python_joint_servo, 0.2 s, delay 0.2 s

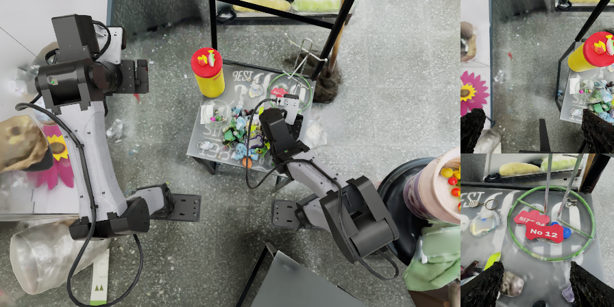R joints 32 76 21 8 26 27, 294 -119 55, 75 -6 -65, -10 -99 -2, 66. L joints 13 77 99 -84 5 10, 273 261 318, 46 2 -89, 3 -100 -1, 94. Camera -30 -17 982, 20 4 -98, 6 -100 -3
right.servo_j([0.553, 1.322, 0.361, 0.144, 0.453, 0.474])
right.gripper.move(0.066)
left.servo_j([0.227, 1.342, 1.724, -1.471, 0.089, 0.169])
left.gripper.move(0.094)

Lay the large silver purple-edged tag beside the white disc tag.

right.servo_j([0.640, 1.073, 0.444, -0.401, 0.282, 0.447])
right.gripper.move(0.065)
